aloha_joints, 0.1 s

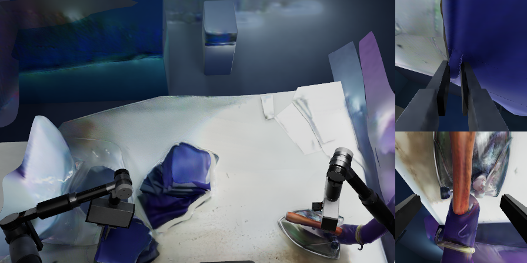R joints 143 -51 -125 -113 80 143 -12, 275 -406 169, -25 -19 -95, 93 -33 -18, 76. L joints -128 -56 165 -113 -71 120 -79, 264 394 78, -51 36 -78, -13 -93 -35, 8. Camera 57 46 1337, 44 -1 -90, -4 -100 -1
[-2.233, -0.980, 2.879, -1.974, -1.245, 2.102, -1.375, 0.10, 2.498, -0.886, -2.176, -1.968, 1.400, 2.497, -0.205, 0.92]

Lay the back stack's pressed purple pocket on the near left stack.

[-2.233, -0.980, 2.879, -1.974, -1.245, 2.102, -1.375, 0.31, 2.498, -0.886, -2.176, -1.968, 1.400, 2.497, -0.205, 0.92]
